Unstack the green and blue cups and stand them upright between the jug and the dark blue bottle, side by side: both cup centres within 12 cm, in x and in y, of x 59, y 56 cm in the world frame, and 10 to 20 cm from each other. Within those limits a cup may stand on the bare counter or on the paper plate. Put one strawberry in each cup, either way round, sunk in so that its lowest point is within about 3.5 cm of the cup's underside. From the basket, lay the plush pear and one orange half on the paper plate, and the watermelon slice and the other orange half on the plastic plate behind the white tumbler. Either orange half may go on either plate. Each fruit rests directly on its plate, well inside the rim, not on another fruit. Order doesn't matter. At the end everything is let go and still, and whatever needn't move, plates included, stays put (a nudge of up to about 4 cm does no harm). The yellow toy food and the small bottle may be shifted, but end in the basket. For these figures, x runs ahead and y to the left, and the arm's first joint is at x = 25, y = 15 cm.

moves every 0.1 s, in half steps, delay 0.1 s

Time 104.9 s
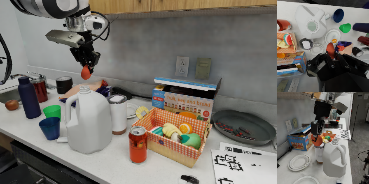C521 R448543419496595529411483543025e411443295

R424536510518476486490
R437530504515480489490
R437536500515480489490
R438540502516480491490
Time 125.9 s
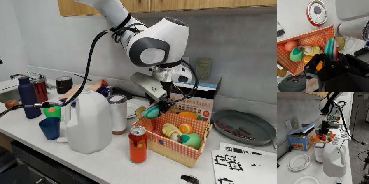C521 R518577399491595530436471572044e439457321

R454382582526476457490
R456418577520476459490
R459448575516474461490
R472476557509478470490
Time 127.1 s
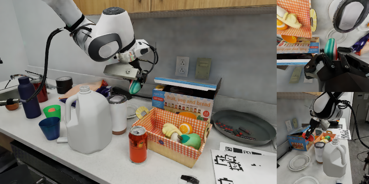C521 R500564432519586548409497542044e428454322

R500562574497480482490
R494568580496478480490
R498558570496480484490
R498560564491484495490
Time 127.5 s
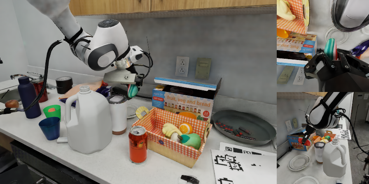C521 R496572440522585548406505533044e429459330

R499560556486486503490
R500554548482488514490
R500552541477490523490
R502548536476494527490
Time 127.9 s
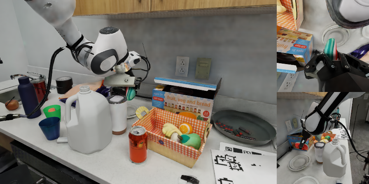C521 R493579446517588545404505526044e430464336

R503546533475496528490
R502548532475496530490
R502550532475496530490
R501552530475498530490
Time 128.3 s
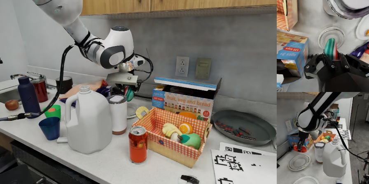C521 R490583449503594535403495524044e432468339

R501552530476498527490
R500550530478498526490
R499548529478496526490
R499546529480496525490
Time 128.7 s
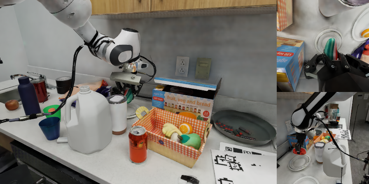C521 R488588450491597524404485524044e436475344

R500544526482496525490
R502542525484498524490
R503540523483498522490
R502542521485498521490
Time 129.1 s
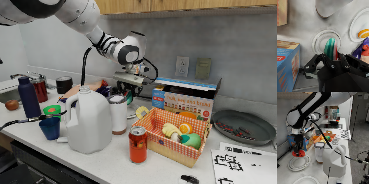C521 R486593452480597514406477525044e440484348

R502544521487498521490
R501548519491498515490
R501550517494498511490
R500546515497498508490
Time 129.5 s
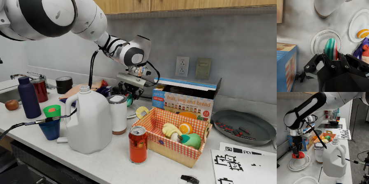C521 R486596453474596509407473525044e443492351

R498534512496498506490
R501528508498500505490
R502526506498500505490
R502528504498500505490
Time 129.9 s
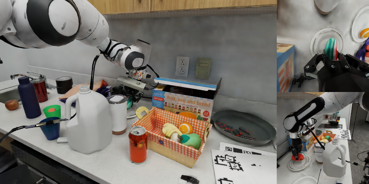C521 R486601455474596509407472525044e444496352

R502530504498500505490
R502532504499500507490
R502528504
R502522506
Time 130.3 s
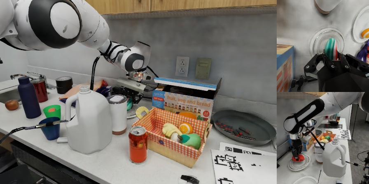C521 R486603454473596508407472526044e444497353

R502516506
R502514506
R500512504
R500512504
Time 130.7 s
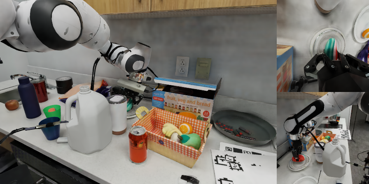C521 R486604455473596508408472526044e445498353

R501512502
R502508504
R502502504
R499498503
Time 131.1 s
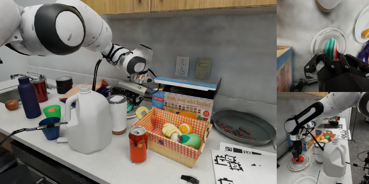C521 R486606455471595508408470526044e446501353

R497496503
R496496502
R497498499
hold
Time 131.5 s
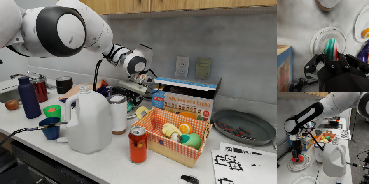C521 R486605455471595508408470526044e446502353

hold
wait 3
R498500496499500498515
R498500496499500498515
R498500496499500498515
